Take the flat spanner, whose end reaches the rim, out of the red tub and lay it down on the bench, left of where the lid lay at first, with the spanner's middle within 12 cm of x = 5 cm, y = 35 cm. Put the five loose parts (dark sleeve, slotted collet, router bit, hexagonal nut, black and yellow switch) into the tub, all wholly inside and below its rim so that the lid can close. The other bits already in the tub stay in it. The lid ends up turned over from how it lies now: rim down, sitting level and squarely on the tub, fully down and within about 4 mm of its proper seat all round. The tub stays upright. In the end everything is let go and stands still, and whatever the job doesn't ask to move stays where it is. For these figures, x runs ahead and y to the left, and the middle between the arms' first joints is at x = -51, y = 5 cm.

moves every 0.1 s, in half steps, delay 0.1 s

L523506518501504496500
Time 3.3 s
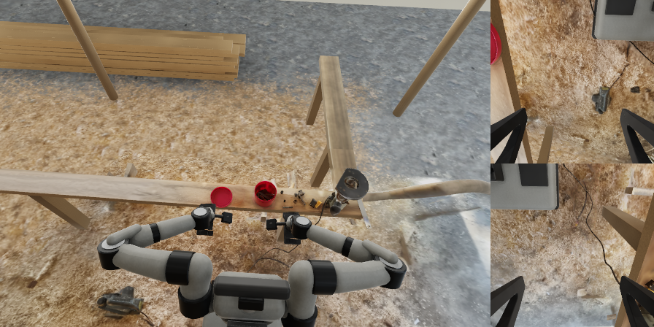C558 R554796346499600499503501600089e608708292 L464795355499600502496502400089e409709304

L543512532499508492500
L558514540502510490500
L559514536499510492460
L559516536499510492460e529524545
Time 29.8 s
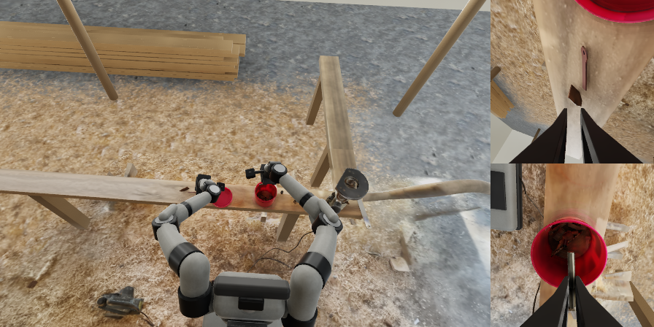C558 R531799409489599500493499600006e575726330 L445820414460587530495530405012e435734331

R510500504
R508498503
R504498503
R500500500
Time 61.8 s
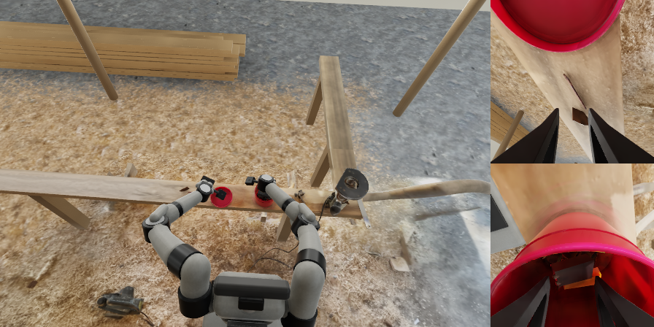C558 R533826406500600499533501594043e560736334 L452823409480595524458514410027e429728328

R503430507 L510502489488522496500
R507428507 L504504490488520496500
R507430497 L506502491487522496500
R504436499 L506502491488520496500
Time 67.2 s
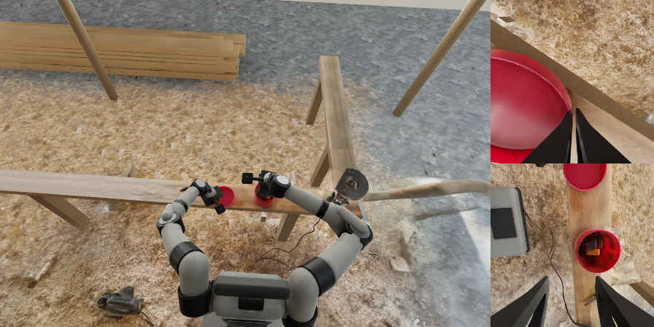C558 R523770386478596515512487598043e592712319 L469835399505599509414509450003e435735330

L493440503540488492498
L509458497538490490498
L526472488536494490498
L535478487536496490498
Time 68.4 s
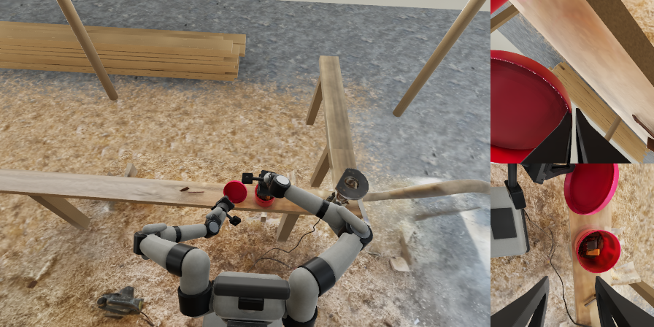C558 R523770386478596515512487598043e592712319 L486816397516557581430564469003e422738318

L551482486536496488498
L549484488536496488498
L545484487536494488498
L544482491536494490498
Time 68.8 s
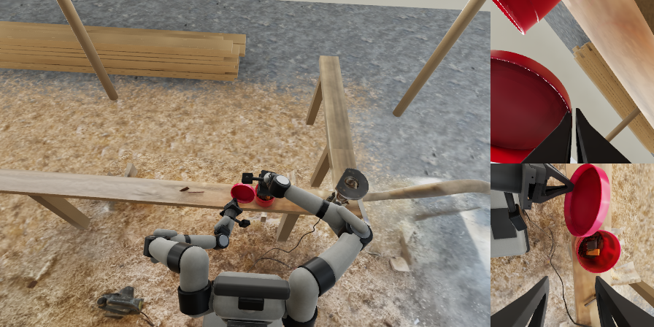C558 R523770386478596515512487598043e592712319 L495811395517531594437577486003e429750318

L548480490536496490498
L550476494536496488498
L549474496536494488498
L546468502538494488498
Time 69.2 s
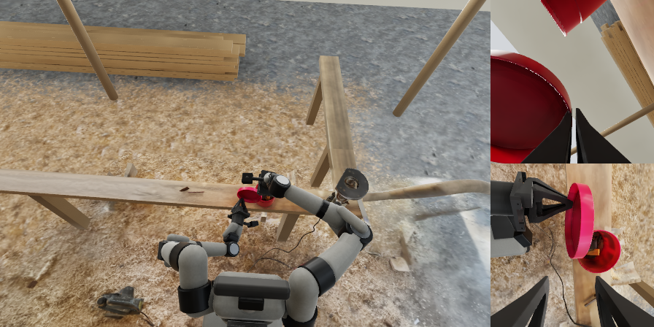C558 R523770386478596515512487598043e592712319 L504806394515504599443582505003e439761317

L548468502538496488498
L529484499522496491498
L513498496505498497498e512520488
Le497508491
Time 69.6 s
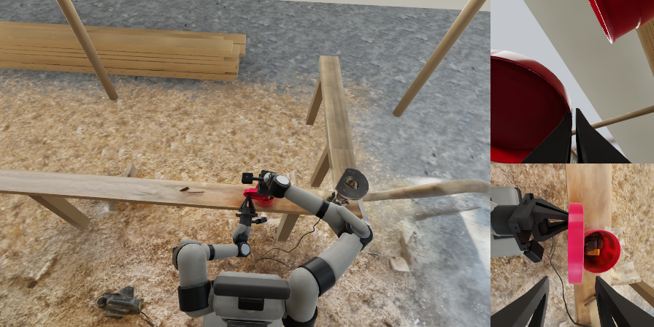C558 R523770386478596515512487598043e592712319 L512800394513485598448583520003e447769315

L491506503
L494510501
L496506501
L498504502
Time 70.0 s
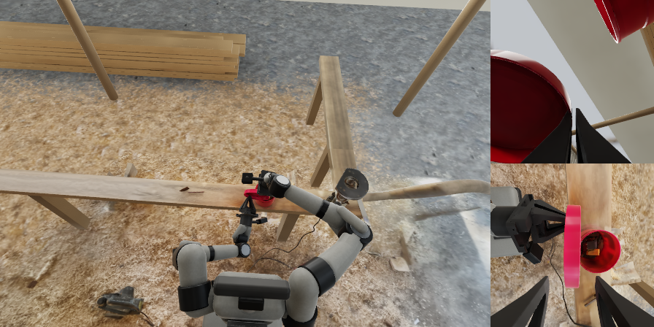C558 R523769386478596515512487598043e592712319 L511801394513485598448583520003e447770315

L498504502
hold
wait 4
R497516504
R497528506
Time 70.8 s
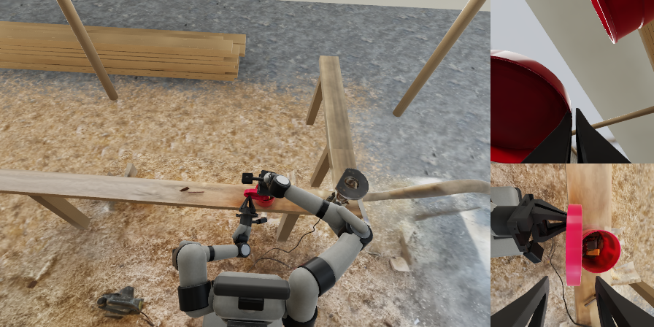C558 R523769386478596516512487598043e592713319 L511801394513486598448583519003e447770314

R497534506
R499534504
R500530502
R500522502
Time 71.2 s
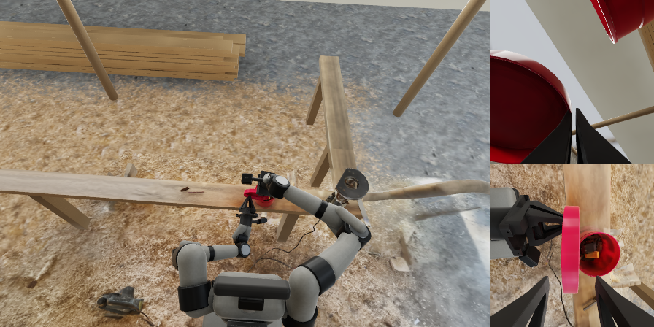C558 R522773387478596516512487598043e591715319 L511801394513486598448583519003e447770314

R498518502
R498518502
R498520502
R500522502
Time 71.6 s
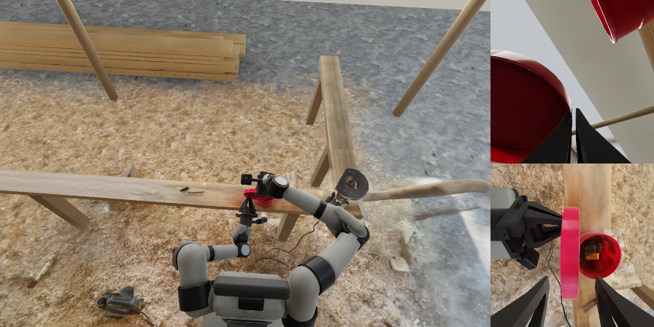C558 R522775388478596516512486598043e591716320 L511801394513486598448583519003e447770314

R500516500
R500516500
R500516502
R500514500502500498460
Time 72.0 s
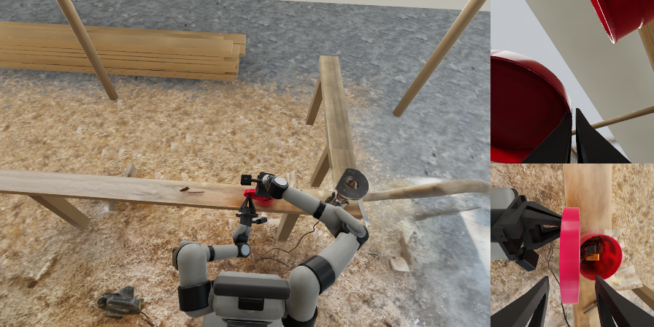C558 R521777388478596516512486598043e591717320 L511801394513486598448583519003e447770314

R500512500500500498460
R500510498500500500471
R500508498500500500485
R500508498498500500485
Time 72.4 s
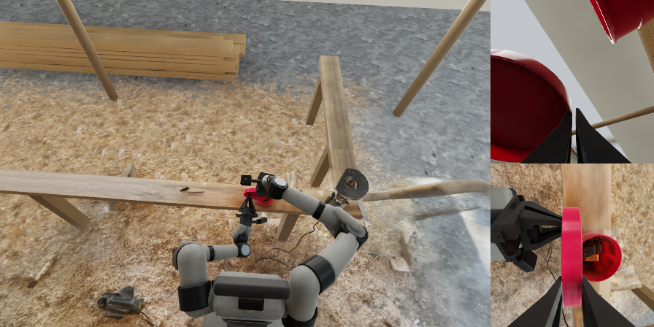C558 R521777388478596517512486598016e591717320 L511802394512486598448583518003e447770314

R500508498498500500485
R502504500
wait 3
L500498500500500500522
L500498500500500500522
L500496500502500500517
